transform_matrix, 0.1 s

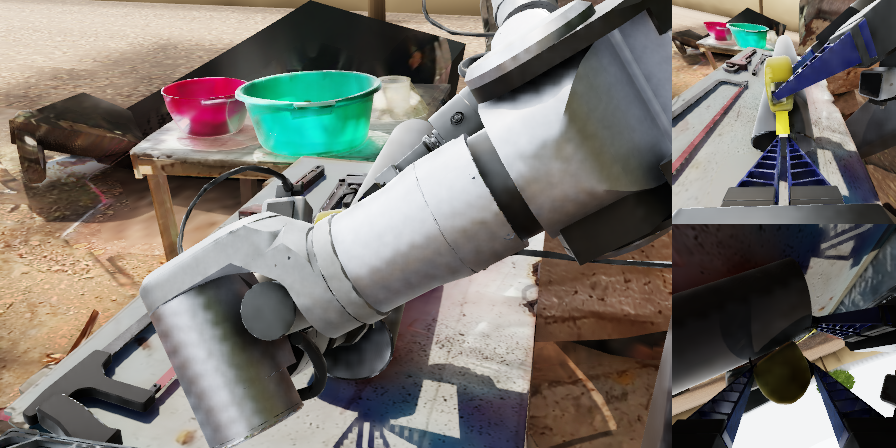R 395 181 143, 63 32 -71, -9 94 34, 79. L 378 246 100, 7 -92 -39, -97 -15 18, 11. Camera 154 819 472, 33 -85 -41, -93 -36 0
right matrix: -0.769 -0.087 0.634 0.395 0.156 0.935 0.317 0.181 -0.620 0.343 -0.705 0.143; gripper: 0.079
left matrix: 0.218 -0.973 0.070 0.378 -0.367 -0.148 -0.918 0.246 0.904 0.175 -0.390 0.100; gripper: 0.011

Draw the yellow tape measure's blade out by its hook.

right matrix: -0.768 -0.087 0.634 0.395 0.156 0.935 0.318 0.181 -0.621 0.343 -0.705 0.143; gripper: 0.039
left matrix: 0.219 -0.973 0.073 0.378 -0.373 -0.153 -0.915 0.249 0.902 0.173 -0.396 0.099; gripper: 0.000
